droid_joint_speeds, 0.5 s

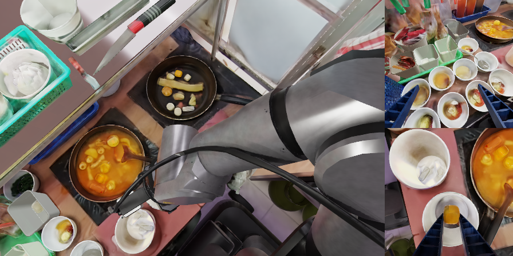R joints 28 -165 -34 -129 29 -20 52, 294 -72 98, 5 33 -94, 97 -23 -2, 24. L joints 34 41 69 -129 -72 -82 -56, 244 403 179, 73 -34 -59, -42 -91 0, 101. Camera 245 -159 721, 16 -17 -97, -72 -69 0

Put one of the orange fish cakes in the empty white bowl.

[0.36, -0.38, 0.02, 0.08, 0.12, 0.44, -0.05, 0.80, 0.00, 0.00, 0.00, 0.00, 0.00, 0.00, 0.00, 0.00]
